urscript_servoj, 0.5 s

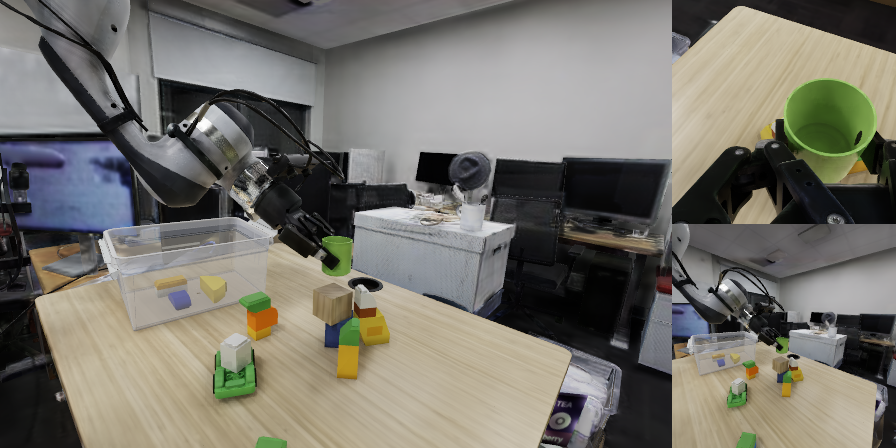R joints 14 12 -30 -126 -81 143 -55, 581 -268 166, 27 -77 -57, -94 -34 1, 53. Camera 135 -585 356, 79 57 -23, 59 -80 5
servoj([0.2427, 0.2181, -0.5165, -2.2038, -1.4184, 2.4912, -0.9620])
rq_move(102)

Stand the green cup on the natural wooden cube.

servoj([0.2579, 0.2470, -0.5346, -2.2030, -1.4415, 2.5174, -0.9236])
rq_move(218)
